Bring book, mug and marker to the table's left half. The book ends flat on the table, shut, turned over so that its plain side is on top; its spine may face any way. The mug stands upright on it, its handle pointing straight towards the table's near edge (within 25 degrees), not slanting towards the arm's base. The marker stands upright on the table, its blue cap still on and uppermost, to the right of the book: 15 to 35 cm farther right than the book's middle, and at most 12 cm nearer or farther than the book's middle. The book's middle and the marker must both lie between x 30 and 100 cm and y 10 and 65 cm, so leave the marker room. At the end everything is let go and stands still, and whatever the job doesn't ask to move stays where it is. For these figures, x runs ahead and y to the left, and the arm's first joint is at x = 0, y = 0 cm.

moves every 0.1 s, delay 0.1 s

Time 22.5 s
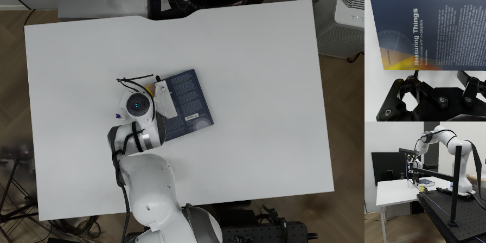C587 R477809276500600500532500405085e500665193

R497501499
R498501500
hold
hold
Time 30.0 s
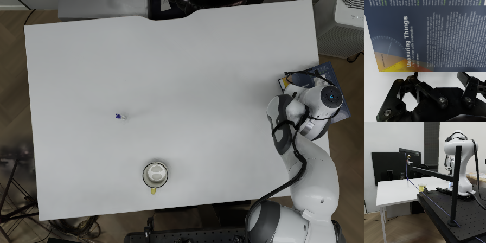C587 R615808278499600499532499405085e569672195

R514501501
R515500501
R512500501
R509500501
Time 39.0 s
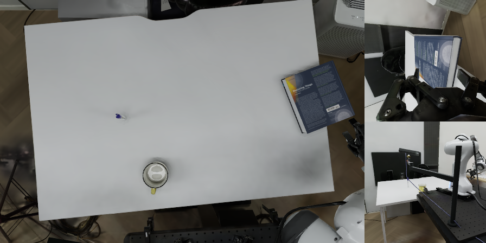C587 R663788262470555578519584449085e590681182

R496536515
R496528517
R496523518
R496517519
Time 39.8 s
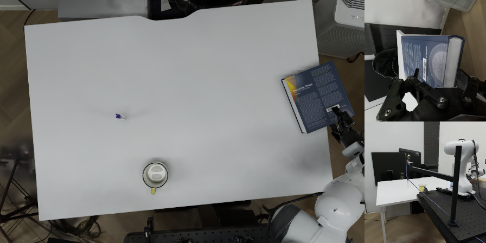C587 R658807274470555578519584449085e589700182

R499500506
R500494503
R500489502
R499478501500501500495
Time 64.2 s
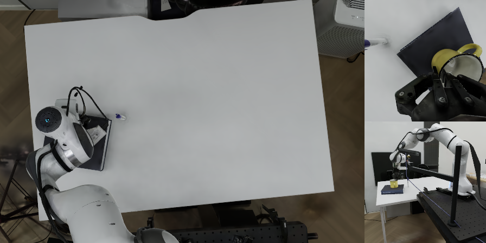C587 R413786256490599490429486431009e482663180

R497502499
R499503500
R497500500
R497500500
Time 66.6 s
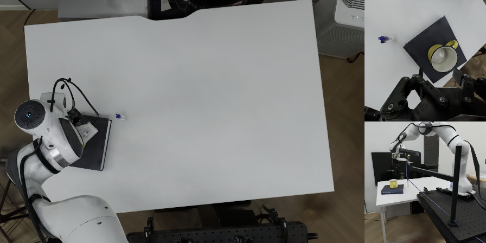C587 R413760257490599490429486431073e486650176

R501495499500500500508
R501503500
R501502501
hold
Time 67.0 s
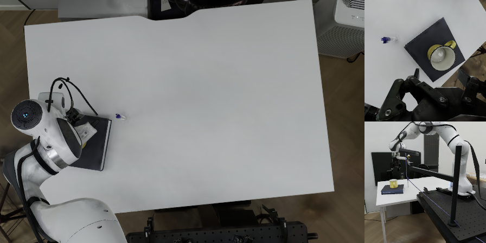C587 R413758257490599490429486431085e487648175

hold
hold
hold
hold
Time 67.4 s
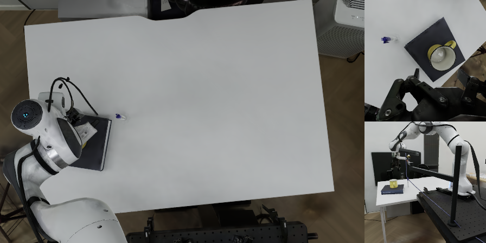C587 R413758257490599490429486431085e487648175

hold
hold
hold
hold
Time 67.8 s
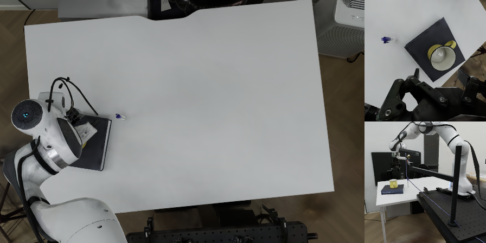C587 R413758257490599490429486431085e487648175

hold
hold
hold
hold
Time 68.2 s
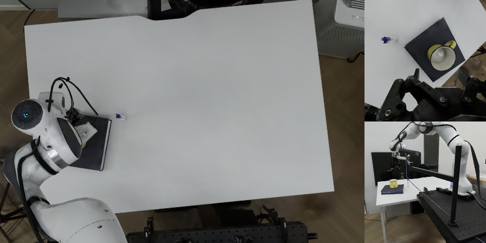C587 R413758257490599490429486431085e487648175

done
